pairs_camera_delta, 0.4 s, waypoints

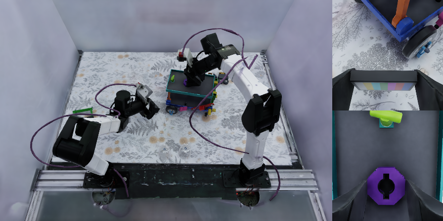R 100 -137 939, -68 24 69, 20 -85 49, 42. L -61 -31 1000, 75 -36 56, 63 65 -42, 64. Camera 937, -1 -50 -86

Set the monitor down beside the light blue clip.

R: position x=+0 y=+0 z=+0 rotation rx=+0.3 ry=+0.0 rz=+0.0 grip=-42 | L: position x=+7 y=+16 z=-25 rotation rx=+2.6 ry=-11.7 rz=-21.8 grip=-40
